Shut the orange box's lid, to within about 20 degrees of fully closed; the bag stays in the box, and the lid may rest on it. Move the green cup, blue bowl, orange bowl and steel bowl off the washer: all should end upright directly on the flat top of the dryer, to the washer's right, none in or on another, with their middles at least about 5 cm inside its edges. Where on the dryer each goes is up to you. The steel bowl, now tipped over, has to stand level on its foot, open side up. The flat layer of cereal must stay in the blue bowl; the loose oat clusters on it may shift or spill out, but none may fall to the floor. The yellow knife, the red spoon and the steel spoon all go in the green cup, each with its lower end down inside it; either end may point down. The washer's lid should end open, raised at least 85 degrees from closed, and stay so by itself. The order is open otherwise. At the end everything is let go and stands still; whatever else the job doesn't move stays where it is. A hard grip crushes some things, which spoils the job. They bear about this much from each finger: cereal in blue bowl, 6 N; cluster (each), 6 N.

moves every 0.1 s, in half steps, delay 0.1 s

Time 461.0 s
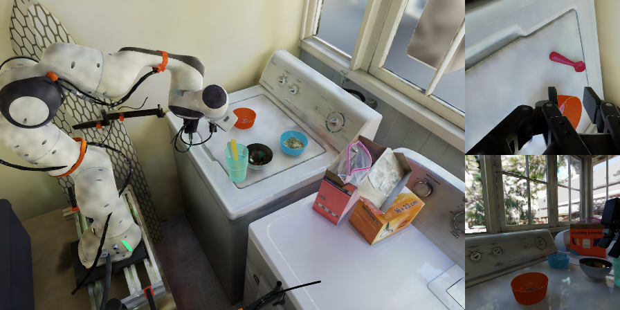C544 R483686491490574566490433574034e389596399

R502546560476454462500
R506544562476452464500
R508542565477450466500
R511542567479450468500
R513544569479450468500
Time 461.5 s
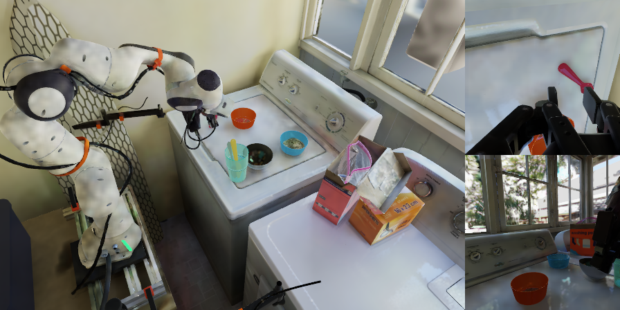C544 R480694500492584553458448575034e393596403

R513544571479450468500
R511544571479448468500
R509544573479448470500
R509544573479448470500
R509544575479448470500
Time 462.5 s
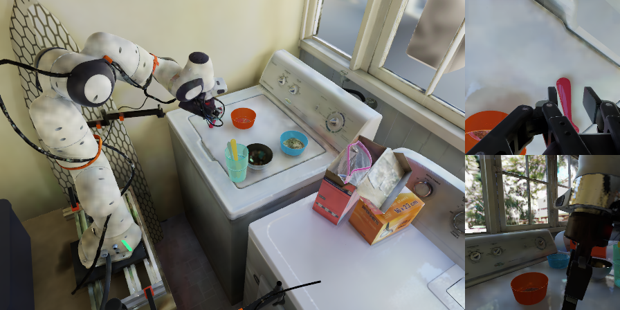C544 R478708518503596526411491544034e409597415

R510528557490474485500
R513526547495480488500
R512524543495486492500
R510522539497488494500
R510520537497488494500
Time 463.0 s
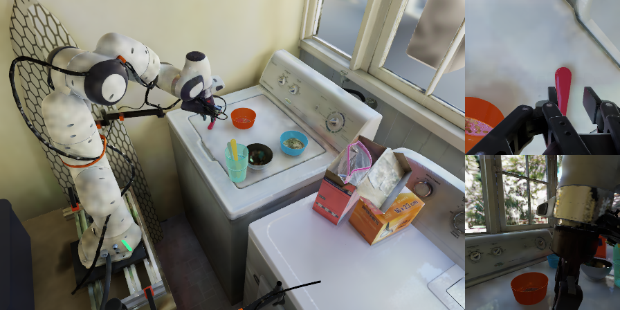C544 R478713523507597521405500532034e415599420

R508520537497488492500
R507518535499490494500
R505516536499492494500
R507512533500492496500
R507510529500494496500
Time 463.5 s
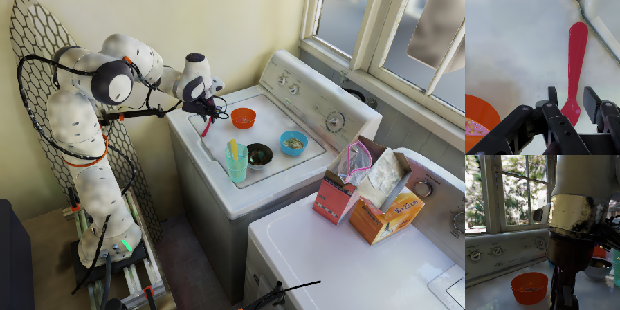C544 R478716525508598520404502528034e417600422

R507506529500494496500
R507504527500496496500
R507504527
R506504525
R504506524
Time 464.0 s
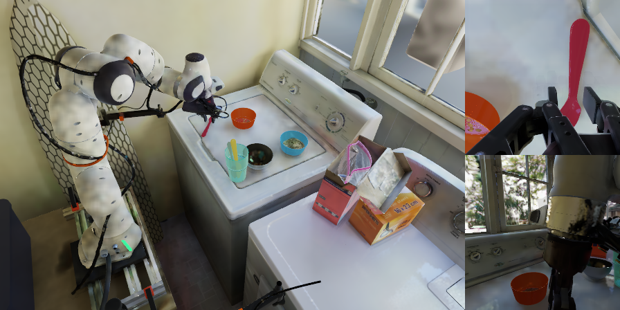C544 R478716526509598520404503528034e418600422

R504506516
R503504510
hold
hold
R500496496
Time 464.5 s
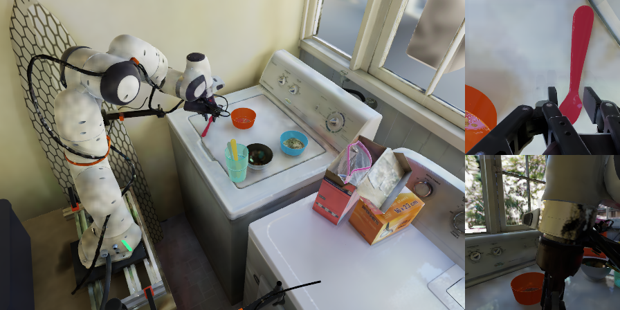C544 R479717529509598520404504526034e420601424

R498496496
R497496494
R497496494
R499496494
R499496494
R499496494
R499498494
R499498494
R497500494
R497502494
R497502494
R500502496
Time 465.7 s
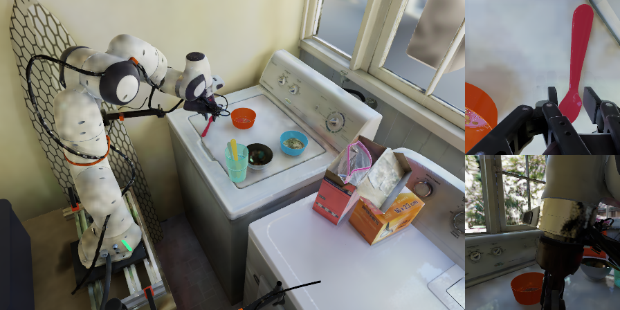C544 R479717529510597520404504526034e420601424

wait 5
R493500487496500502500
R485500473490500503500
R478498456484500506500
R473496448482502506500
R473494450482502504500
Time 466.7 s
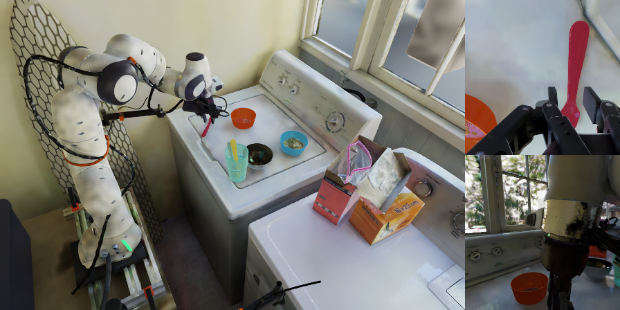C544 R477717523508599514404504526034e418600423

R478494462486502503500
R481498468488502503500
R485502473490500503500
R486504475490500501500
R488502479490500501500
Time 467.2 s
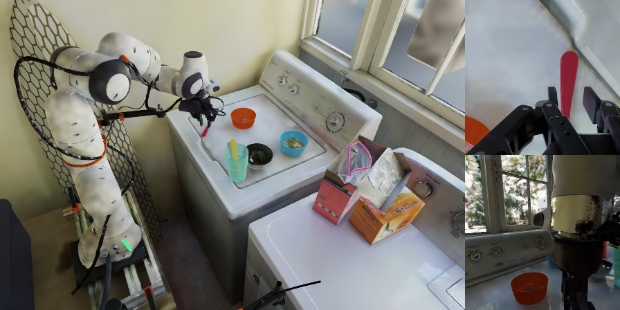C544 R474717517506600507404504527034e415599421

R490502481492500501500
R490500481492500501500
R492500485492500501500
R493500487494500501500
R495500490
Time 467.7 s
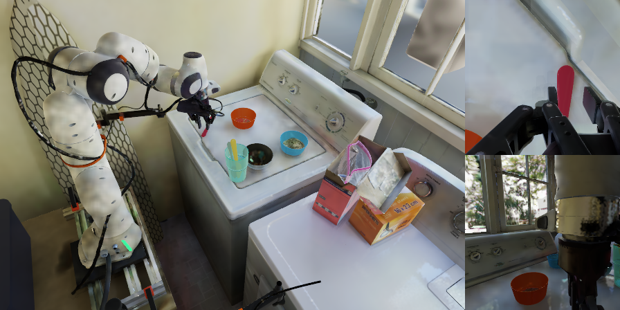C544 R472718514505600503404503528034e415599420

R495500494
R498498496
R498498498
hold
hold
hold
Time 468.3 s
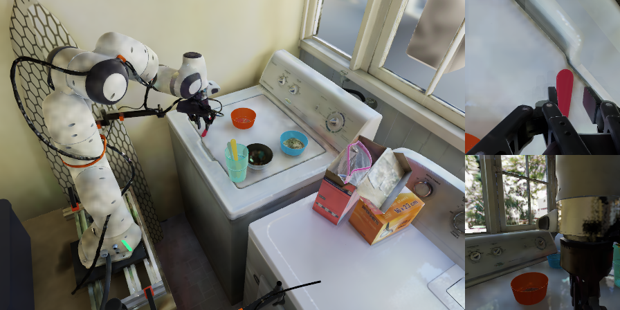C544 R472718513504600502404504528034e414599420

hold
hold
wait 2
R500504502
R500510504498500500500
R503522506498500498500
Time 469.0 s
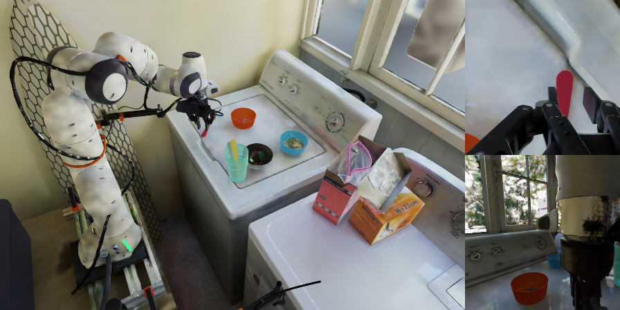C544 R472718513505600502404504527034e414599420

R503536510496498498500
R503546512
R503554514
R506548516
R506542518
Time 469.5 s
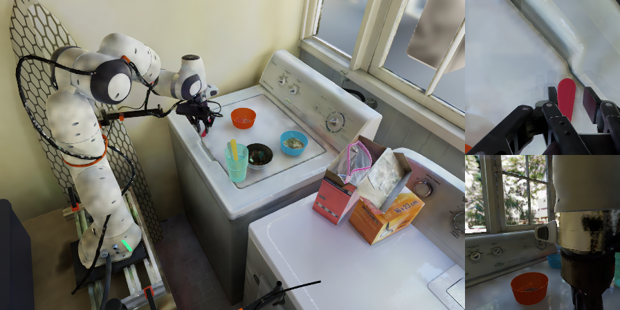C544 R472722512506600498404507526034e416599422

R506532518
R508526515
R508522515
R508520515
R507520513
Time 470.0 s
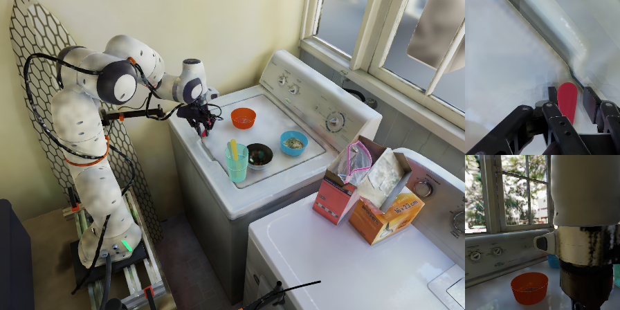C544 R472726513506600498404506526034e419600423

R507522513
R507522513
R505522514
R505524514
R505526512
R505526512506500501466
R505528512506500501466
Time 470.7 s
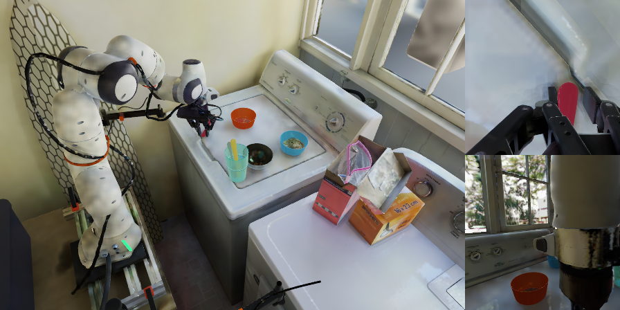C544 R472726513506600498404507526033e419601424

R505526512506500501469
R505520510504500502479e513506509
R505516510504502502479
R505514510504500502479
R505492510
R505468510
